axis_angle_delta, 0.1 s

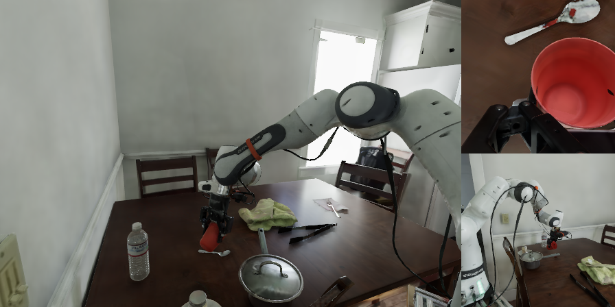R 681 22 102, 0 26 -97, -100 -2 -1, 70. Camera 175 569 590, 60 -77 -22, -78 -62 3

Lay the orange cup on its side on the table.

position: 1.2 5.3 -2.9; rotation: 0.91 0.12 0.40 18.4; gripper: 3.0
